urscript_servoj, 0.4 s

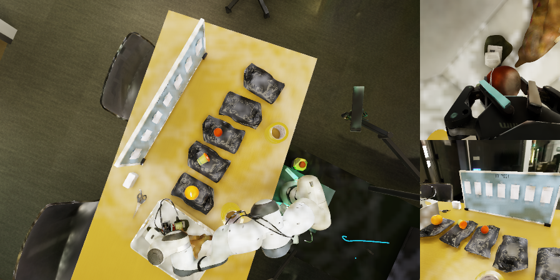R joints 42 38 0 -79 -2 115 5, 535 482 51, -2 -1 -100, -61 79 1, 71. Camera 529 31 1432, 3 -6 -100, -89 -46 0
servoj([0.7377, 0.6578, -0.0050, -1.3753, -0.0297, 2.0134, 0.0842])
rq_move(48)

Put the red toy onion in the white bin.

servoj([0.7361, 0.6881, -0.0049, -1.3463, -0.0291, 2.0308, 0.0828])
rq_move(0)
